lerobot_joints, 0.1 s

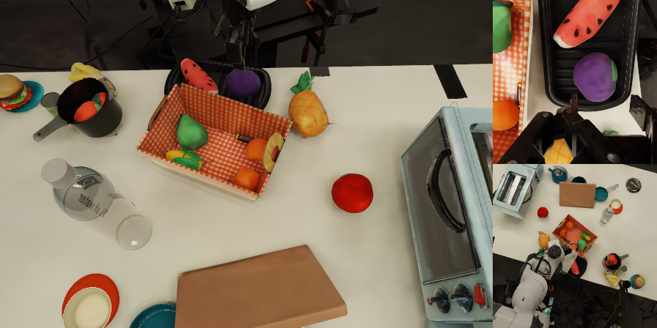R joints -8 -5 -22 -161 -2 156 -82, 327 -185 130, 0 0 -100, -81 58 0, 61. Camera 806 -366 631, -42 16 -89, 38 92 -2
{"j1.pos": -7.8, "j2.pos": -4.7, "j3.pos": -22.4, "j4.pos": -160.6, "j5.pos": -2.1, "j6.pos": 156.3, "j7.pos": -82.1, "grip.pos": 70}

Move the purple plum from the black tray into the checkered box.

{"j1.pos": -7.0, "j2.pos": -1.8, "j3.pos": -22.5, "j4.pos": -160.5, "j5.pos": 0.6, "j6.pos": 158.8, "j7.pos": -84.9, "grip.pos": 100}
